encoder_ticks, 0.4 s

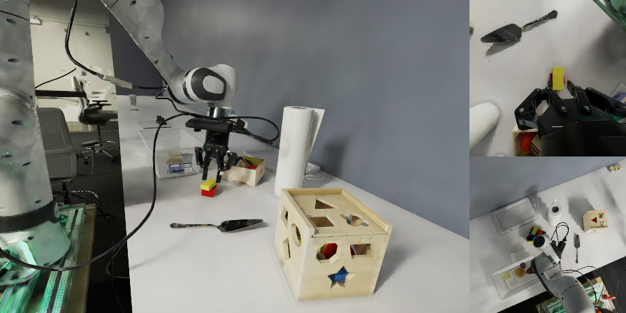R joints 14 5 -9 -132 -11 124 -28, 460 8 49, -20 -18 -96, -67 75 0, 46. Camera 210 -636 350, 43 85 -31, 90 -44 5
2212,2102,1945,546,1921,3461,1726,46

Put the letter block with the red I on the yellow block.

2202,2065,1941,547,1957,3450,1706,45
